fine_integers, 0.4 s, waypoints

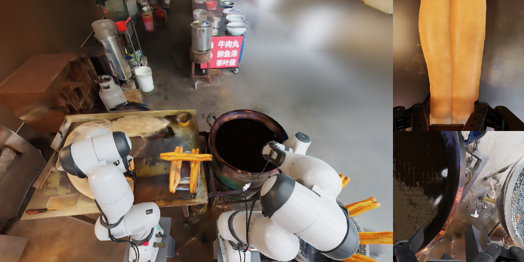R 355 -510 210, 6 -3 -100, -76 -65 -3, 89. L 310 466 12, -16 -4 -99, 29 -96 0, 62. Camera -120 -38 1156, 62 2 -78, 4 -100 0
35542,-51025,20970,-28490,13171,-1000,8896,30960,46599,1177,30783,4524,-2525,6221

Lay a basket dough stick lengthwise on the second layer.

32229,-56389,21040,-29299,11715,-2471,8932,30771,46561,3548,30780,4548,-2591,6162
